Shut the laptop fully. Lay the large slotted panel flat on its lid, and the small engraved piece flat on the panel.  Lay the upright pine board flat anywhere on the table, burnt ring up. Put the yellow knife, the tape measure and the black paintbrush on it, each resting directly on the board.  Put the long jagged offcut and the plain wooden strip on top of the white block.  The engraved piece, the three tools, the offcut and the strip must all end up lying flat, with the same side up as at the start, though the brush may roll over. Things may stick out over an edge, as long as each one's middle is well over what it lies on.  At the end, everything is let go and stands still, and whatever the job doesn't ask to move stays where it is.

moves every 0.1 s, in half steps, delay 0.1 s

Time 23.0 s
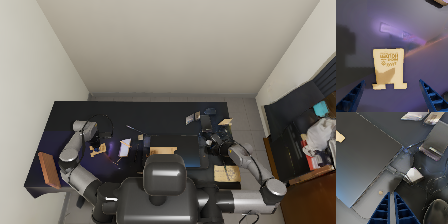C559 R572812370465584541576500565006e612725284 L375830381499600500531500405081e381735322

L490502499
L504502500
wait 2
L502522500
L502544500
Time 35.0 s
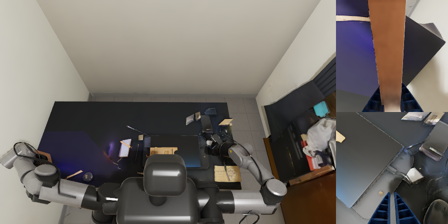C559 R572812370465584541576500565006e612725284 L305800338486599508414492450018e368713295

hold
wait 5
L517502511497504508490
L532504525493508513490
L547502542493514515490
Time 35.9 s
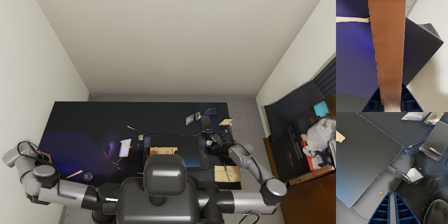C559 R572812370465584541576500565006e612725284 L307801339483598505413488452018e368711294

L550502546492514519490
L556504553492516519490
L560506555492518521490
L567510560490520525490
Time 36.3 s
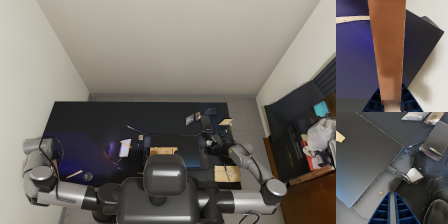C559 R572812370465584541576500565006e612725284 L316802347469595501413472461018e369708294

L575512562490522527490
L588518575489526533490
L596522580489528539490
L603530585489530539490
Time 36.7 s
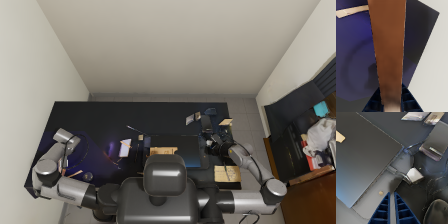C559 R572812370465584541576500565006e612725284 L331805360447585500418449476018e371712303

L601534585491528541490e548572604
L598538582493526542490e564582604
L596546576495526540490
L564552551498518530490
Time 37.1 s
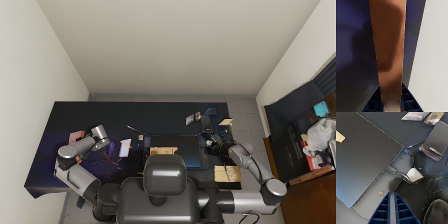C559 R572812370465584541576500565006e612725284 L354813379423563509436423496018e383727324

L540558529499512518490
L509546509497504510490
L502536502
L504530500500500504516
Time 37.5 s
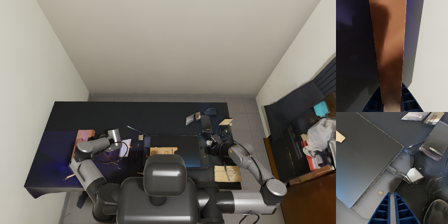C559 R572812370465584541576500565006e612725284 L359822383419558512442419499018e392737332

L516534499500500502516
L522540498500500500530
L518538499500500500519
L516540499500502500521
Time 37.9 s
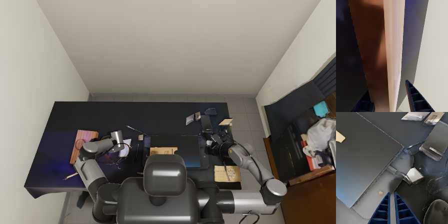C559 R572812370465584541576500565006e612725284 L362829383419557512442418499044e397743334

L514540499500502502512
L512542497500500502516
L512540499500500500511
L506522498500500500506
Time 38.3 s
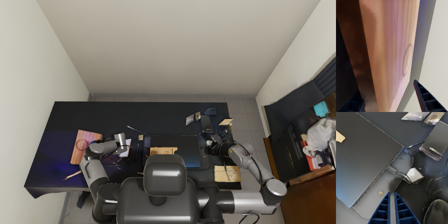C559 R572812370465584541576500565006e612725284 L365837383419557512442418498067e401749334

L502506500
hold
hold
hold
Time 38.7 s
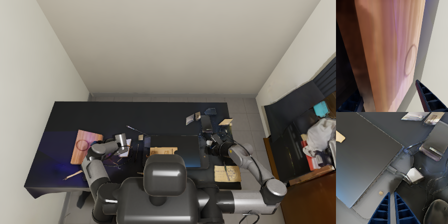C559 R572812370465584541576500565006e612725284 L366839383419557512442418498070e403751335

L524500500
L548500500
L560488503
L558472503
L536452481501490488500
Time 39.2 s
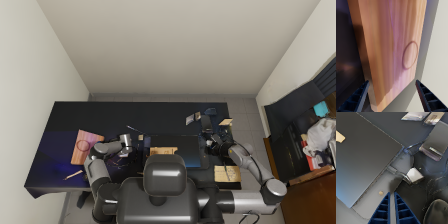C559 R572812370465584541576500565006e612725284 L374837383418556512443418499070e405750336

L516444457504480476500
L480454430511464465505
L469486407514454453505
L460498396520450451506
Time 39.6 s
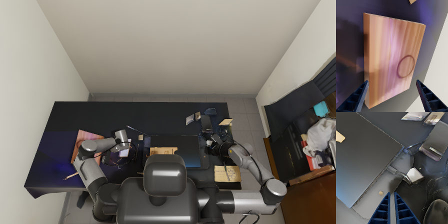C559 R572812370465584541576500565006e612725284 L375829371431572500429432482073e393736332

L462500395526450454500e400422398
L465498393530448456506e413420383
L463496393533448461500
L462498395537450467506
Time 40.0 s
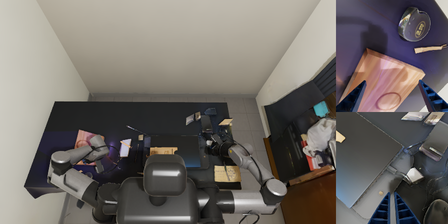C559 R572812370465584541576500565006e612725284 L367829348463593499427471438081e373719308

L462498397536450471500
L471498413528462478500
L478500430521472488500
L491502463511486493500
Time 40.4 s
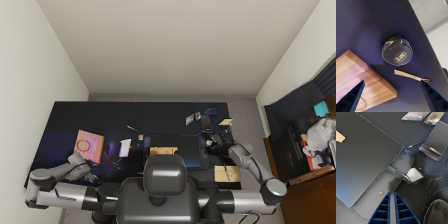C559 R572812370465584541576500565006e612725284 L361828332477596513447499415084e368708289

L497502482
hold
hold
hold
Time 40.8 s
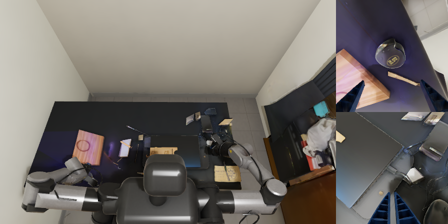C559 R572812370465584541576500565006e612725284 L360829330478597513448500415084e368707287

L502524500
L502546500
L502570494
L500584494
L503570492
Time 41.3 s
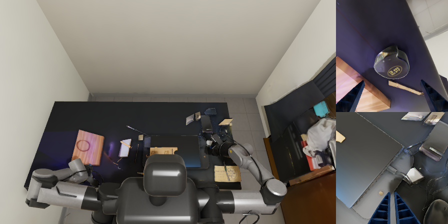C559 R572812370465584541576500565006e612725284 L360839331478597514448500414084e367713291

L502550494
L500524496500500500460
L502510496500500500460e498512494
L502502498500500500460
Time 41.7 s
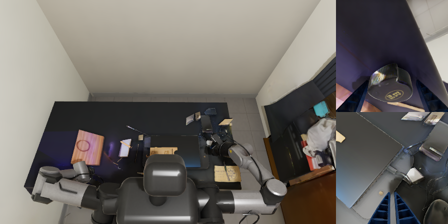C559 R572812370465584541576500565006e612725284 L360847330478597513448500415066e367720295

L500502498500500500460
L500502498500500500460
L500502498500500500460
L502484498
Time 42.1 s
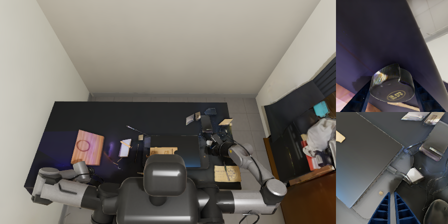C559 R572812370465584541576500565006e612725284 L360847330478597514448500415061e367720294

L502466498
L498454502
L498454504
L500472506
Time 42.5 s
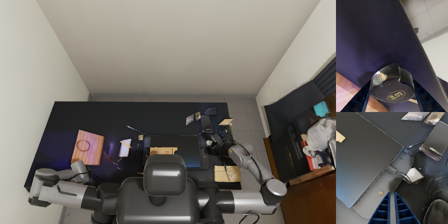C559 R572812370465584541576500565006e612725284 L360841329478597513448500415061e367715292

L500490506
L502498502
L502498504
L500498504
hold
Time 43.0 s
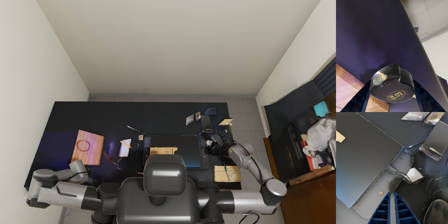C559 R572812370465584541576500565006e612725284 L360839330478597513448500415061e367713291

hold
hold
hold
L488490519500498500490
L479480540500496500490
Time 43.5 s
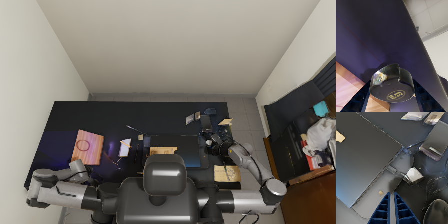C559 R572812370465584541576500565006e612725284 L360839330478597513448500415061e367713291

L464470575502492502490
L458470591502492500490
L455476607502492500490
L449484610502490500490
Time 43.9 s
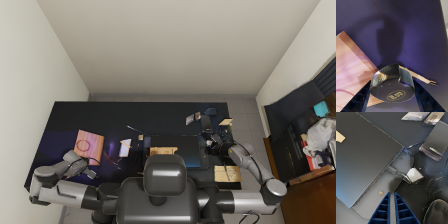C559 R572812370465584541576500565006e612725284 L351833346477597510453498412061e368716297

L453492607504490500490
L456496597504490500490
L466520575502494500490
L475542562502494500490
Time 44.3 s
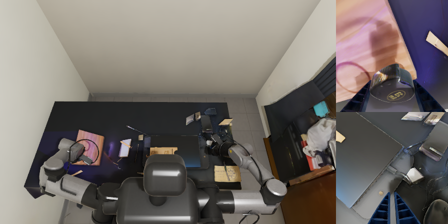C559 R572812370465584541576500565006e612725284 L343833363476597510458499409061e371723306

L487548531
L497544508e511546511
L498526500500500500525e504528500
L502514498498500498525
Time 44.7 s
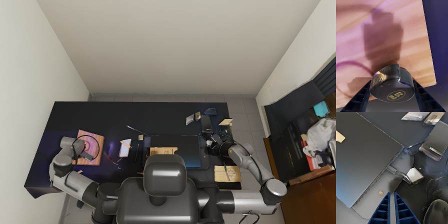C559 R572812370465584541576500565006e612725284 L340841369476597510459500409062e374733312

L500504502500500500520
L502504500
hold
hold
